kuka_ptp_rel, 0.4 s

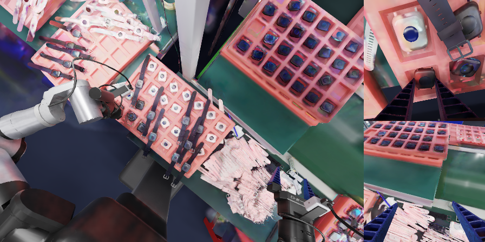R joints 0 -49 -13 -126 -50 60 -85, 447 -324 226, 79 20 -57, 26 -97 3, 103. L joints 7 64 -7 -122 56 86 73, 206 369 46, 0 0 -100, -21 -98 0, 36. Camera 369 115 801, -3 -2 -100, 63 -78 -1

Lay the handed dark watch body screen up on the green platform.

R: PTP_REL {A1 1.60, A2 1.93, A3 -2.43, A4 1.39, A5 -9.97, A6 -1.61, A7 0.40}
R: GRIP(60.7)
L: PTP_REL {A1 0.80, A2 3.34, A3 4.90, A4 -4.62, A5 5.11, A6 3.51, A7 -2.33}
L: GRIP(23.6)
